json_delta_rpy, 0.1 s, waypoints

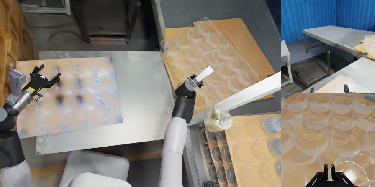R 727 -450 137, 64 -57 -51, -67 -74 0, 6. L 467 324 287, 93 -26 -25, -27 -96 -1, 70. Camera 148 48 1087, 37 -15 -92, 18 -96 23

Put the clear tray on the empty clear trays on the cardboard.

{"right": {"position": {"x": 0.1, "y": 0.0, "z": -0.5}, "rotation": {"roll": 0.3, "pitch": 0.5, "yaw": 0.0}, "grip": 0.00}}
